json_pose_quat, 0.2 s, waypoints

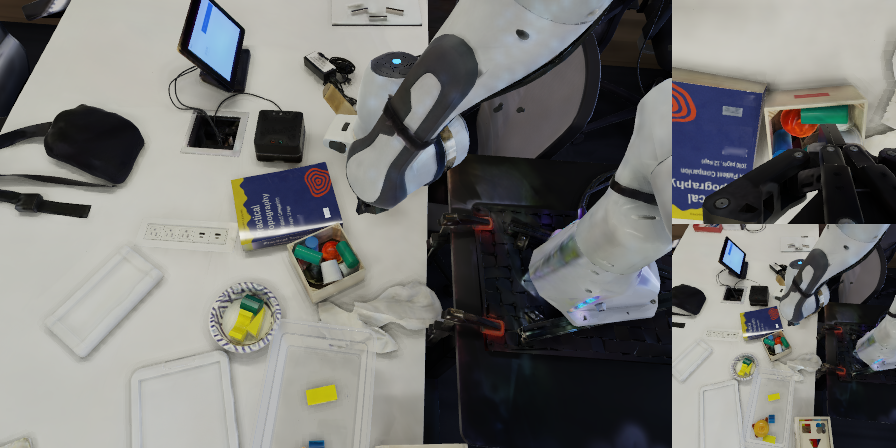R 381 -115 191, 5 7 -100, -45 89 4, 0. Camera 416 327 933, 2 -48 -88, -100 -7 2
{"arm": {"position": [0.381, -0.115, 0.191], "rotation": [0.035, -0.231, 0.972, 0.029], "gripper": 0.000}}

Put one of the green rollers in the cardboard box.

{"arm": {"position": [0.389, -0.122, 0.187], "rotation": [0.034, -0.232, 0.972, 0.021]}}
